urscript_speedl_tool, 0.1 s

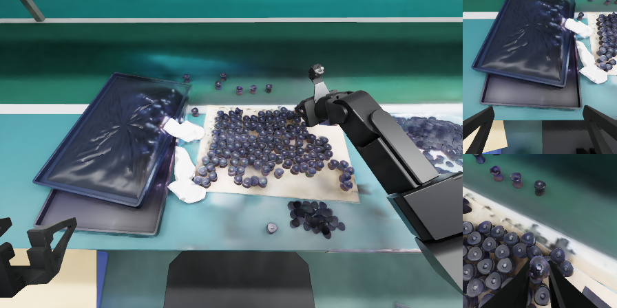R 201 457 410, -32 71 63, 89 -1 46, 20. L -298 322 59, 0 70 71, 100 0 0, 99. Base. Camera 522, -1 87 49, 100 1 0

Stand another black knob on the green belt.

speedl(in_tool([0.150, 0.048, 0.090, -0.12, 0.12, 0.09]), a=5) # right
rq_move(220) # right
speedl(in_tool([0.000, 0.000, 0.000, 0.00, 0.00, 0.00]), a=5) # left
rq_move(2) # left
set_base([0.000, 0.000, 0.00])
